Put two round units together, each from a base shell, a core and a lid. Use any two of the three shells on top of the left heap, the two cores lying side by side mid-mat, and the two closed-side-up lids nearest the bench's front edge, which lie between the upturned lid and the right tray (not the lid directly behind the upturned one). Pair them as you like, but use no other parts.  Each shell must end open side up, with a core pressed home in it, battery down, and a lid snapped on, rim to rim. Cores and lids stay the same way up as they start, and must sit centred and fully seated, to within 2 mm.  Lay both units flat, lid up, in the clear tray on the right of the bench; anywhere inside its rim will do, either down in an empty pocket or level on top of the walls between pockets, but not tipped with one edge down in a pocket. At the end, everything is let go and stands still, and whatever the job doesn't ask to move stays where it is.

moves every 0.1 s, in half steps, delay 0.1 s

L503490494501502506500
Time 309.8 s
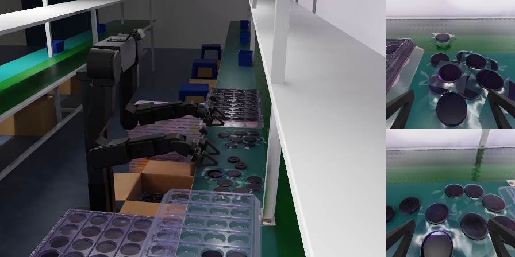C520 R523676650593535489488501401099e402675653 L537677768593536493492501400099e419675789

L504482496503502512500
L525468471506508517500
L538468446507516527500
L551472428510520535478
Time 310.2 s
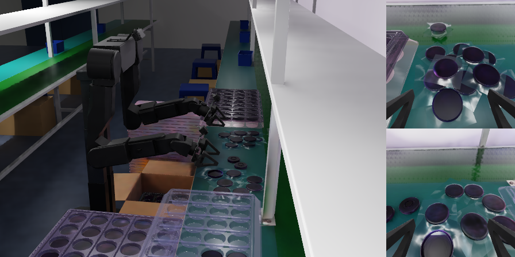C520 R523676650593535489488501401099e402675653 L539677764586550490487502401099e426674789

L553488428511522547478
L551508428511522549490
L551516430509520547500
L530552446506516540500
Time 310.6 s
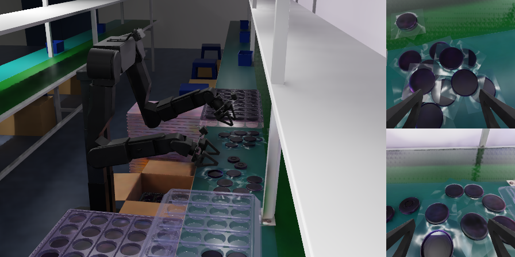C520 R523676650593535489488501401099e402675653 L548674750562576484471503404076e450671785

L519578470505512530500
L495588492502504522500
L492570503503500510500
L492536503
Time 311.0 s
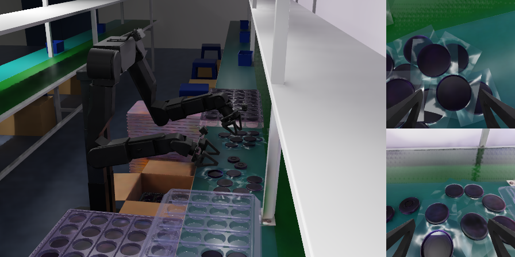C520 R523676650593535489488501401099e402675653 L553684744549585481464500407076e460667783

L488526503503500506500
L492516505
L492512505
L492512505
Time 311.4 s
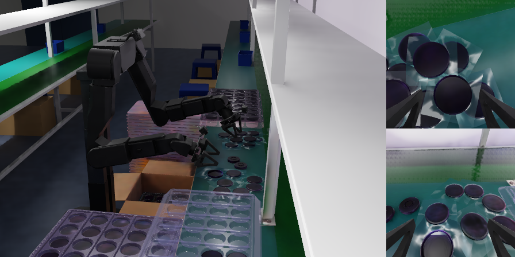C520 R523676650593535489488501401099e402675653 L552687744548586481463500407076e459668783

L494510505
L494510503
L496506502
L496504502
hold
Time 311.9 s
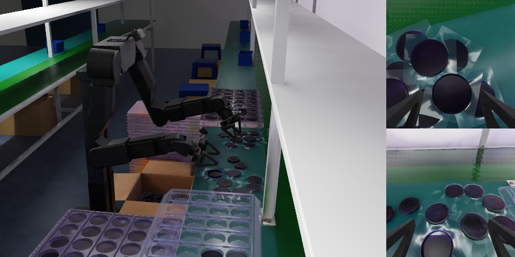C520 R523676650593535489488501401099e402675653 L552688743547586481463500407076e459668783

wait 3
L500512500
L502524500
L498534500
L496534500
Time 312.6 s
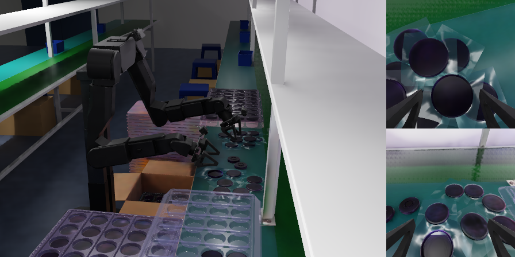C520 R523676650593535489488501401099e402675653 L552690743548586481463500407076e458668783

L498520500
L498508500
hold
hold
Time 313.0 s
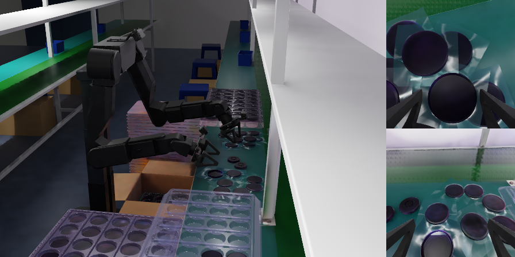C520 R523676650593535489488501401099e402675653 L551694744547586482464500407076e458668783

hold
L502500500498500500472
L500500500500500500472
L500500500500498500485
L500498500500500500489
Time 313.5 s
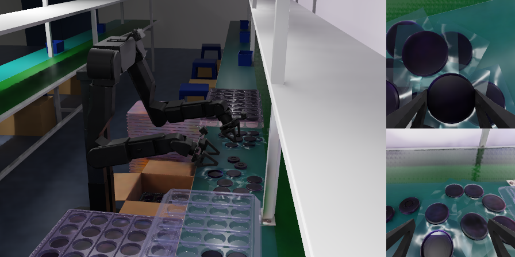C520 R523676650593535489488501401099e402675653 L551694744547586482464500407060e458668783

L500500498500500500489
L502498500498500500489
R499494506502496496500 L500482498
R496488515501490494500 L502464500
R491478525504480485500 L504430496486502500490
R485468530504474479500 L507402491474504501490
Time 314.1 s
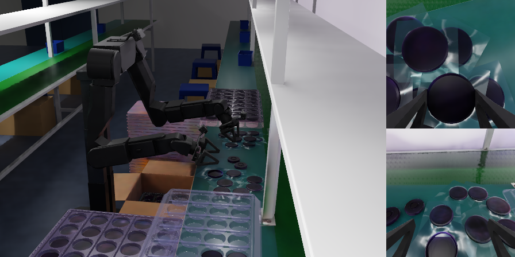C520 R524673653595531495494504400099e402675652 L549692743543588481462498407060e458668783

R479470532503466475482 L507386491458502502490
R481462544509456467482 L498386478443504508490
R480472538505454467492 L483412470439504513490e507496507
R482484538505452471500 L475426452435506513490e499500508
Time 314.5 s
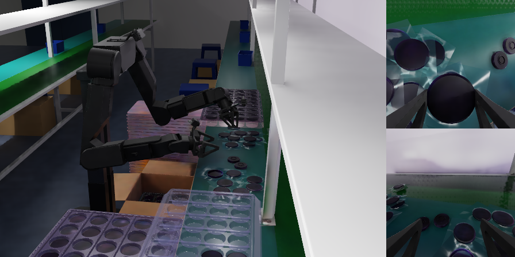C520 R521662662597505524524507403080e399672642 L546674738533580449461463416060e460667782

R484494540507452473500 L466448461443510514490
R490488539507452469500 L461454454437510517490
R496484541509452467500 L456466450434506521490e468516483
R496488541507454467500 L454470445434508521490e464516488
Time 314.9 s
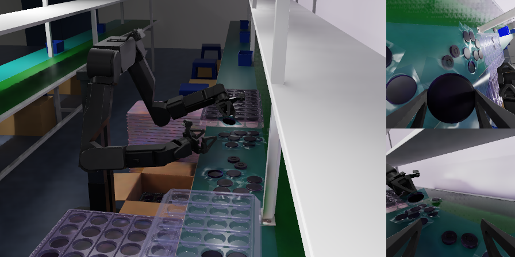C520 R515656673579478557559503420081e403667629 L539662727519550415462424447060e457669780

R495496545505456469500 L453480453442510520490
R493494549507456469500 L452476443438510523490
R497494547505462475500 L455474440444508520490e462516462
R499498542504470481500 L458476450454506517490e466512484
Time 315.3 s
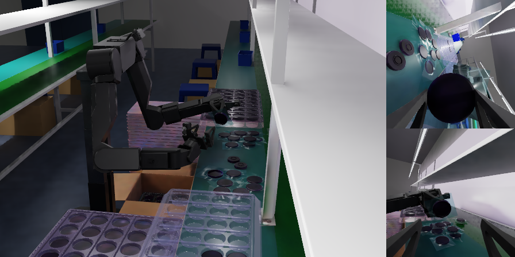C520 R512652683547456577581488443081e417664624 L529655716508508401473404490060e450672774

R497500532503480488500 L464492468475508511490
R499502526501486494500 L475490471481504506490
R500500514502492496500 L488486479486502503490e495502507
R505500508 L495492490e502498518
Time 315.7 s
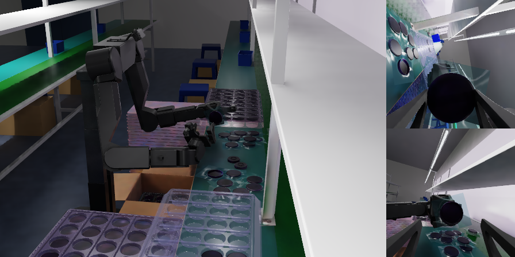C520 R510652689532451581587481454081e425663624 L524652710505489401480403510060e445674771

R504500504 L496506502
R505500506
R505498506
R505498506
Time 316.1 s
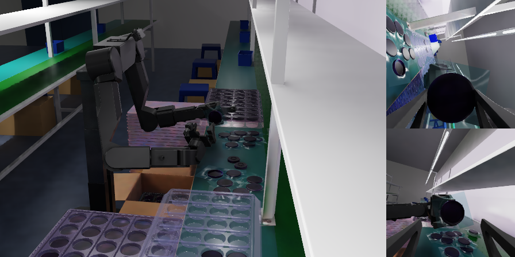C520 R510652689532451581587481455081e426663624 L523652709505488401480403511060e445674773

R502500504
hold
hold
hold
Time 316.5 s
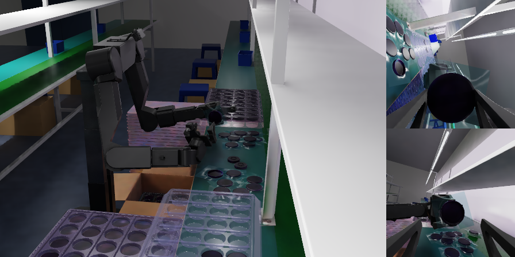C520 R511652689531451581587481455081e427663624 L523652709505488401480403511060e445674773

hold
R502496504e504498498
R505490513502498498500e517492492
R509480525503496494500e535482484
R512478535503494494500e550470475
R512482535502494496500e559460466
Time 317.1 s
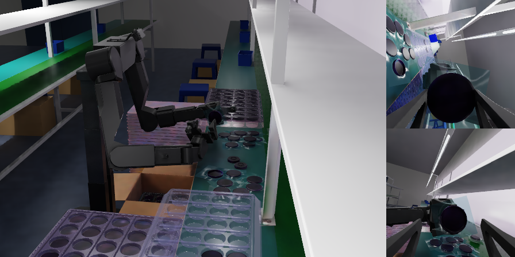C520 R512649695529447580588481456081e431661623 L523652709505488401480403511060e445674773

R510492533498494498500e562452463
R507502531498494500500e561448465
R509512523494498503500e559446468
R508524515491500507500e553446470
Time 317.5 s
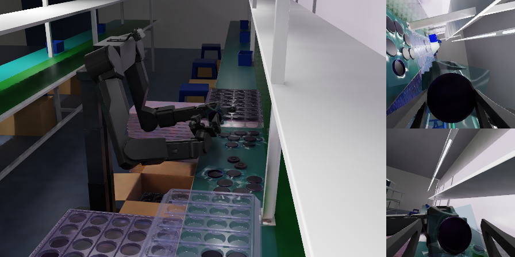C520 R516646702526444579588480457081e444652618 L523652709505488401480403511060e445674773

R504530504491502507500e543448471
R506532495490504505500e534456478
R505528491490504505500e524466483
R505520487492504505500e513478487
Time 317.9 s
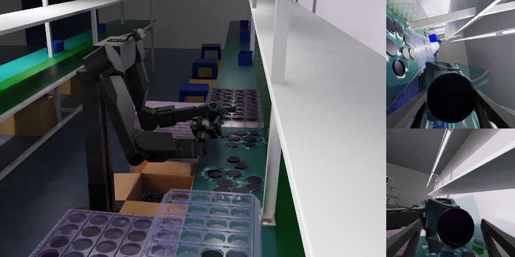C520 R517650705529449581588481456081e453644614 L523652709505488401480403511060e445674773

R501510488e503488490
R501504488
R501500490
R503500490
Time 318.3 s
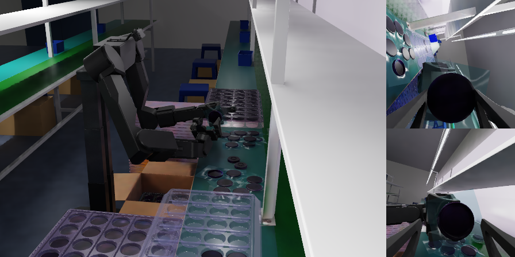C520 R517652705530451582588481456081e455642613 L523652709505488401480403511060e445674773

R501500490
R501500492
hold
hold
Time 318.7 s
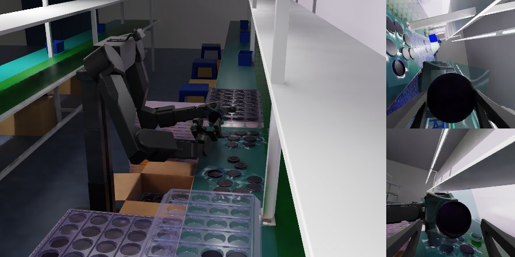C520 R518652703531451582587481455081e455641613 L523652709505488401480403511060e445674773

hold
R507500509
R514498521
R522498536 Le510494539
R526498552 Le514492553
R519500546 L494512501510504497490
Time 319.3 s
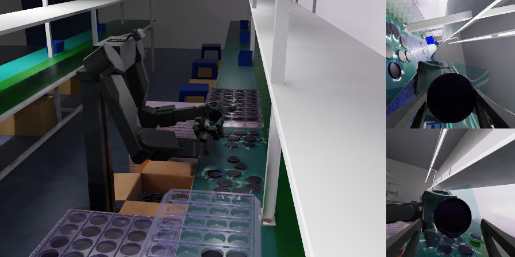C520 R521652706532452582587481455081e457642614 L523651709505486401481403513060e446673775

R516502533 L500496496
R510504515 L501492494e511494527
R505504510 L500494498e509494529
R501502508502500500468 L496502502
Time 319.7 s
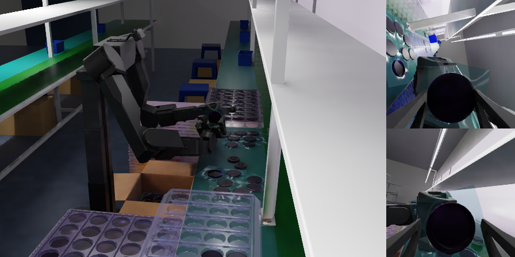C520 R523652711531452582587481455081e460643619 L523652709505488401481403511060e447673779

R501502508502500500468 L502496502
R501502510500500500481 L500496500
R503502506500500500488
R503500506502500500488
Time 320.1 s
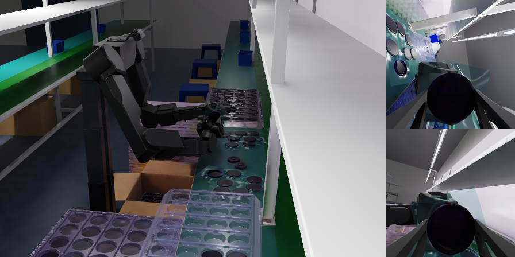C520 R523652711531451582588481455061e460643619 L523653709505489401480402510060e447672781

R502500504500500500488 L498498496
L498496496498502500516
L498496496498502500516
L500498498500500500511
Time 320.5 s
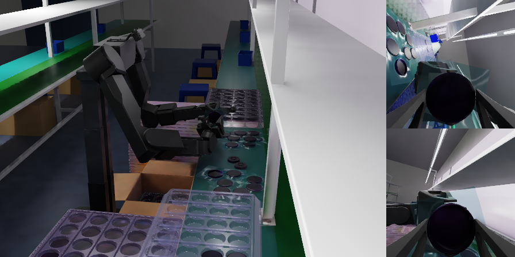C520 R523652712531452582588481455061e460643619 L523653709504489401481402510069e447672782

L504498502
L502498502
L502496504
R490500483 L502498502
R482500468
R482512448490510517490 Le508494521
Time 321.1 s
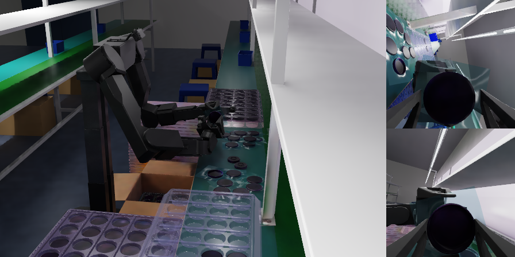C520 R523652711531451582587481455061e459643618 L522652709504489401480403511075e447672782

R483524437480522534490 Le511492527
R475534440475528547490 L496506502
R477538454472532555490
R480528466472532553490
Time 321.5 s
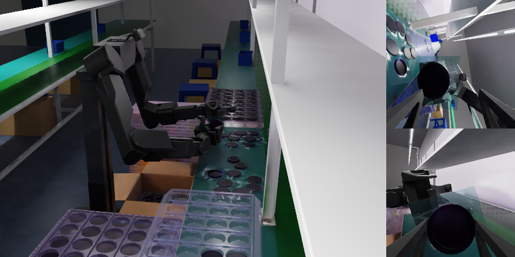C520 R524660699558480579580496440061e449640608 L523653709505489401480402510075e448671785

R483522472474530555490 Le509492523
R486524477474530555490 Le509492525
R486524479472532553490 L500508502
R486528483472532555490
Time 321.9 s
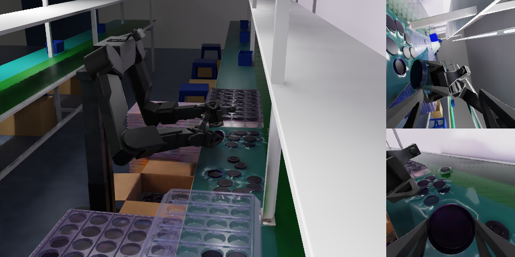C520 R525670690576529558558509419061e444638603 L523652709504489401480402510075e449671787

R491526491474532555490
R498522504473530551490
R501528508473528549490
R501550506477524545490 Le506494517
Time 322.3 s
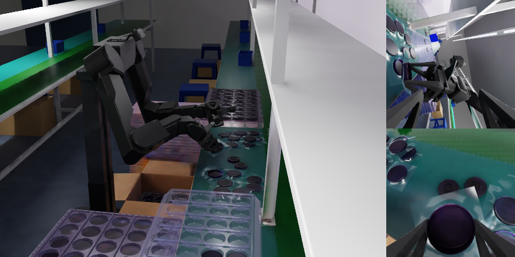C520 R523679684565572525528508404061e452639609 L523652709504489401480403510075e450670788

R504568500476520539490 Le506494517
R503576492484514522490 L500506504
R506566495494504505490
R493558491
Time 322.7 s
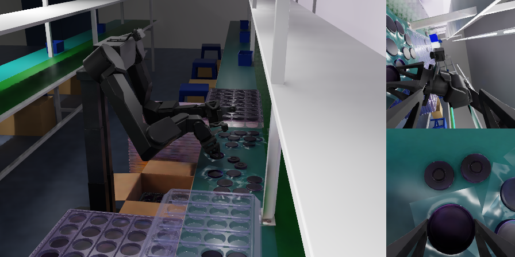C520 R525689685551585509516500401061e462640618 L523652709504489401480403510075e450670789

R483556494499502506490
R488532499500500504514
R490516503500500504514
R490510501500502502511
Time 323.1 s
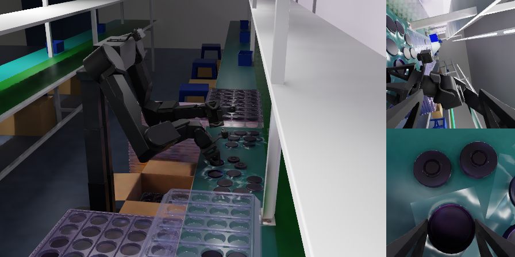C520 R525696684550586508516499401067e461642619 L523652709504489401480403510075e450670789

R492510501
R490510503
R490510503
R490510501
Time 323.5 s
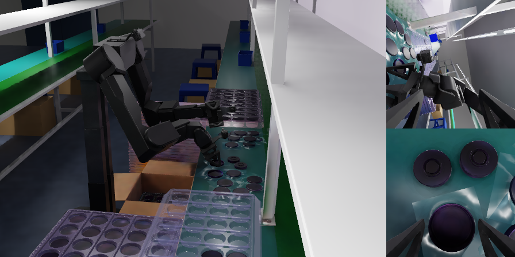C520 R525696684550586507516500401073e461643619 L523652709504489401480403510075e450670789

R494488501
R498464498
R504420502502494498500
R512384503501490494500
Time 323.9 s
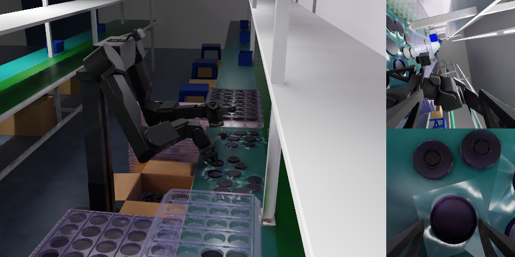C520 R522695685546588508515501401073e461642618 L523652709504489401480403510075e450670790

R522388463501482490506 L505508493508498497500
R517416436499472492506 L513516489515498494500
R512458402498476496500 L524526479535496488500e540482514
R518474404497478494500 L537530474550492483500
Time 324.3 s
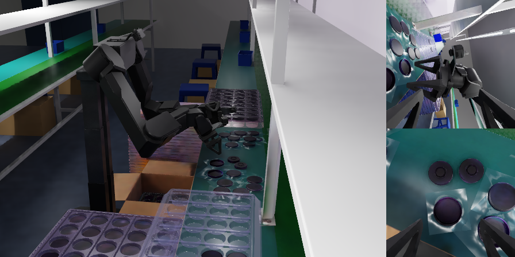C520 R523679679545588517532502405078e460631609 L524655707506497400478402501075e453669790

R522480407497480494500 L535526470562492477500
R524488403498480498500 L532520464567492473500
R527488395496482496500 L528510461567496471500
R529486392494482497500 L528510461567494471500
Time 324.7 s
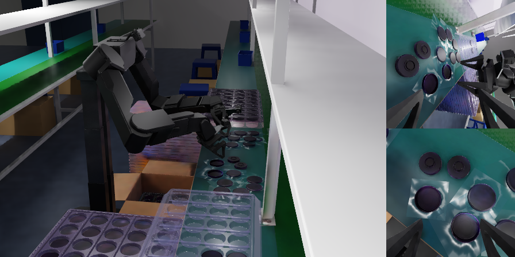C520 R524678665541587528552503415078e452621597 L533666703517544412468418453075e465662792

R523490397496484498500 L530514461569494472500
R526492401496488496500 L525516453568496475500
R522498403496488498500 L523522447566496475469
R522496405496488498500 L521542455568494479469e560456407
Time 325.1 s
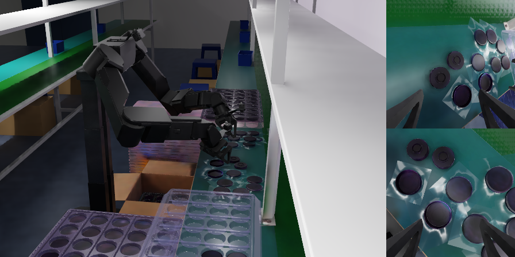C520 R526677650537586535566502425078e448613591 L541672698536577448462461416068e481653784

R518530420 L513566470559494484483e535474418
R515562432496502498500 L507576473543496489500
R502568464 L505566493525498493500
R496566482496504504500 L504554498508498499500
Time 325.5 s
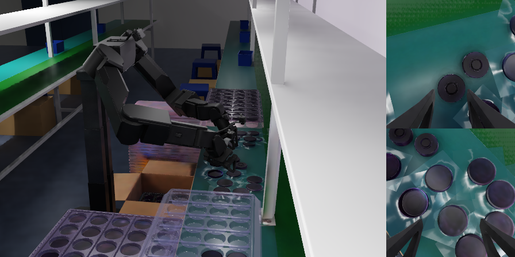C520 R530683637537585536570500428078e448611590 L544684693547586480463499407043e489647771

R496538500 L500526498
R496514500 L491514495
L493500489
R500500496 L497494488
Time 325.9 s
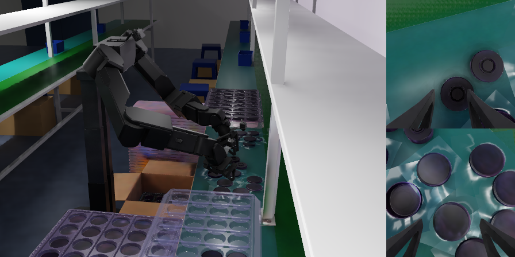C520 R529689637536586536569500428078e449613592 L545689695548586483464502407043e488648769

R500500496 L497494488
R500500496 L497498492
hold
hold
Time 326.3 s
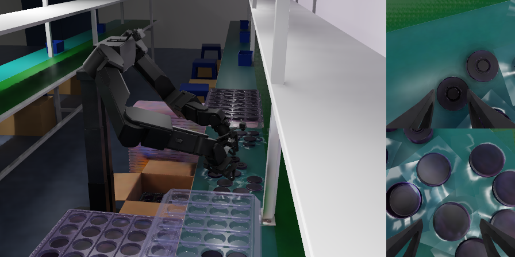C520 R529689637536586536569500428078e449613592 L544689693548586482463501407043e488648768

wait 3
R502514500 L498512498
R504530500 L496526496
R502540500 L494536501
R497544506 L494534505
R493532507 L499518506
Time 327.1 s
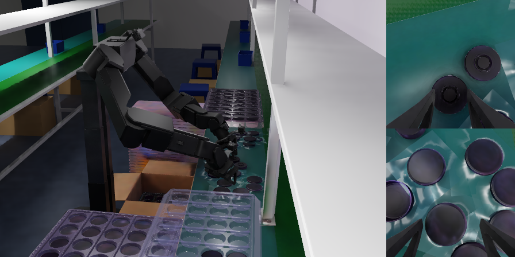C520 R531693636538586535569499428078e450614593 L543693692548586482463501407043e486650768

R494516503 L500506504
R496506504 L500508504
R498506504 L500506504
R496506504 L500506504
R498504504 L500506504
R497504506 L500506504
R498504504 L500506504
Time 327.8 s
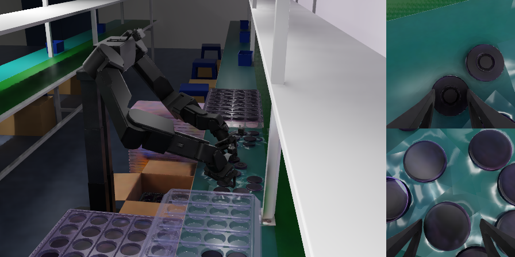C520 R530696636537586535569500428078e451616594 L543694692548586482463501407043e486650768

R498502502 L500506504
L500506504
L500506504
L500506504
R500500500500500500472 L500506504502500502468
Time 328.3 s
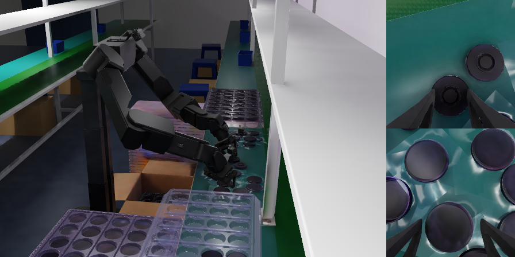C520 R530697636536586535569500428078e451616594 L543694692548586482463501407043e486650767

R500500500500500500472 L500506504502500502468
R500500500500500500485 L501506506502500502482
R500500500500500500489 L498504504502500502488
R500500500500500500489 L498504504500500500488
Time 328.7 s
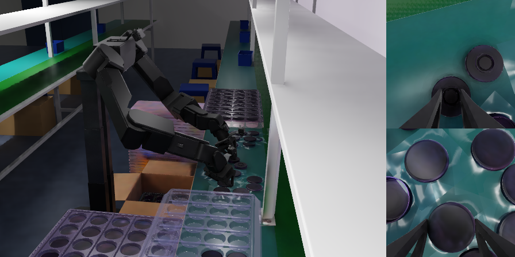C520 R530697636536586535569500428062e451616594 L544694692548586482463501407025e486650767

R500500500500500500489 L498504504500500500488
R500484500 L498488504
R500470500 L496474502
R502444502500512500490 L500436502
R504422498500526498490 L506402499
R504412498501542494490 L503384490497504488490
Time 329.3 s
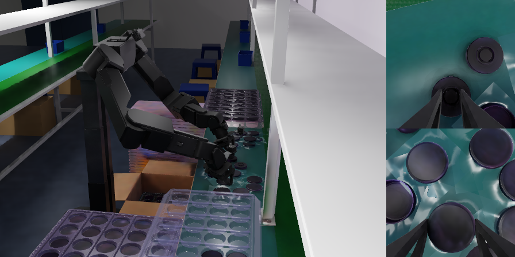C520 R529693636536588531563501422062e449615593 L541691694543589484465500406025e487649768

R500420500501556494490 L484392482497504488490
R488438505504548498490 L433434475497506492490
R485450506506540499490 L400460472497508492490
R493460491502530498490 L392486469498510496490e497504492
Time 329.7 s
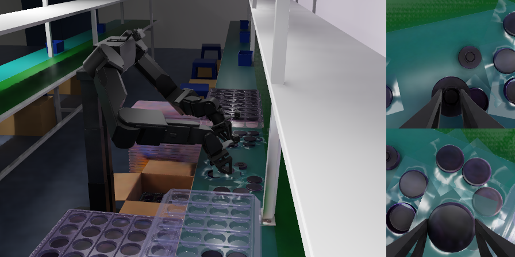C520 R530680633547587513527500404062e444614590 L535675692546587484467500405025e490645768

R495468490502516496490 L400498468498510496490e501498488
R495484490500508498490 L447516472499508494490
R493490495 L482530468497508494490
R496492496 L495542474
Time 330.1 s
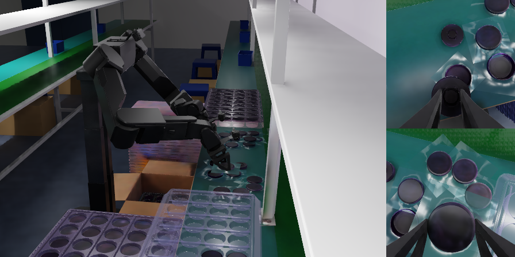C520 R530676632549587508515500401062e443614589 L521678687548586482464500407025e489647766

R496492496 L506536485e496502484
R496492496 L513512495e509490493
R497492494 L514492499
R498494496 L508484495
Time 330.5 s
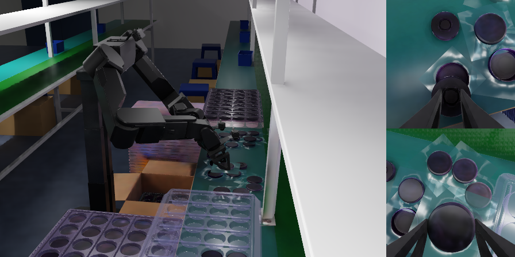C520 R530676631549587508515500401062e443613589 L521685685545587482464499407025e486649764

R500496498 L504488496
L504488496
L502490496
L502492496
